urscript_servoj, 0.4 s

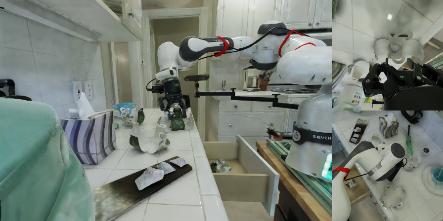R joints -99 70 90 -121 -52 97 -99, 457 -135 267, -17 33 -93, -90 -43 1, 69. Camera 428 550 450, 11 -97 -21, -99 -11 -2
servoj([-1.7364, 1.2266, 1.5673, -2.1169, -0.9042, 1.6971, -1.7240])
rq_move(56)

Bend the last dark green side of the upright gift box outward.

servoj([-1.7675, 1.2011, 1.5803, -2.1892, -0.9823, 1.7614, -1.6707])
rq_move(146)
